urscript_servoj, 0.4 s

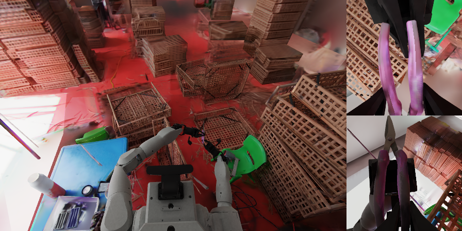R joints -3 -14 -9 88 -70 -39 55, 604 -262 435, 54 67 51, 69 -1 -73, 12. L joints 64 14 -73 -69 -94 -35 -34, 632 -259 483, -11 -97 -23, 78 6 -62, 42. Camera -121 -9 1486, 69 -2 -72, -3 -100 -1
servoj([-0.0534, -0.2510, -0.1631, 1.5355, -1.2232, -0.6759, 0.9588]) # right
rq_move(220) # right
servoj([1.1216, 0.2518, -1.2823, -1.1978, -1.6335, -0.6110, -0.5861]) # left
rq_move(135) # left

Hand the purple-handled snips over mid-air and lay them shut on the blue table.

servoj([-0.0554, -0.2522, -0.1605, 1.5293, -1.2246, -0.6719, 0.9647]) # right
rq_move(178) # right
servoj([1.1234, 0.2493, -1.2804, -1.1984, -1.6315, -0.6137, -0.5821]) # left
rq_move(255) # left
